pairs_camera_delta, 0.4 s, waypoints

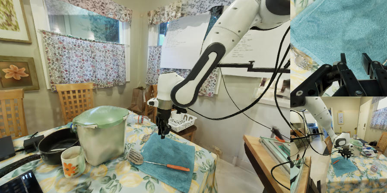R 92 215 648, -5 96 29, 33 29 -90, 29. Camera 481, 4 -96 -27

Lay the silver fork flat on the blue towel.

position x=-58 y=-15 z=+124 rotation rx=+0.4 ry=-30.8 rz=-9.7 grip=-1
